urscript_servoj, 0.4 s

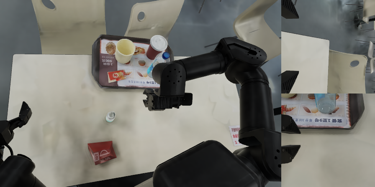R joints -86 -42 100 -120 38 -75 86, 326 -169 74, 33 -14 -93, -88 32 -36, 26. L joints 0 9 23 -132 -28 67 -62, 482 349 119, 79 -21 -58, -25 -97 1, 108. Camera 203 137 859, 17 -34 -92, -40 -88 25
servoj([-1.4962, -0.7364, 1.7397, -2.0933, 0.6640, -1.3152, 1.5074]) # right
rq_move(193) # right
servoj([-0.0072, 0.1658, 0.3971, -2.3082, -0.4817, 1.1720, -1.0906]) # left
rq_move(0) # left

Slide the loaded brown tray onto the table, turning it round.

servoj([-1.5657, -0.7842, 1.8192, -2.0791, 0.7765, -1.3208, 1.4204]) # right
rq_move(194) # right
